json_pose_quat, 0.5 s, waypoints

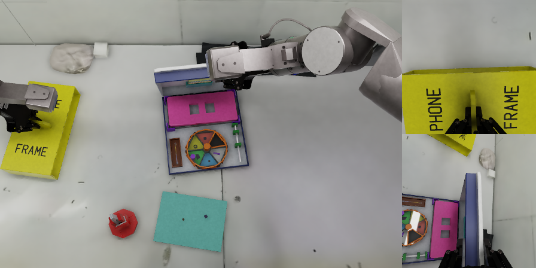R 515 -45 230, 29 60 -75, 90 10 43, 31. L 465 384 64, -2 -22 -97, -99 13 -1, 7. Camera 149 -1 863, 34 -1 -94, 0 -100 1
{"right": {"position": [0.515, -0.045, 0.230], "rotation": [0.073, -0.572, -0.739, -0.348], "gripper": 0.031}, "left": {"position": [0.465, 0.384, 0.064], "rotation": [0.083, 0.655, -0.747, 0.076], "gripper": 0.007}}

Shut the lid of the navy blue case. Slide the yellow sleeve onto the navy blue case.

{"right": {"position": [0.457, -0.049, 0.208], "rotation": [0.058, -0.579, -0.742, -0.331], "gripper": 0.026}, "left": {"rotation": [0.084, 0.654, -0.748, 0.077], "gripper": 0.000}}
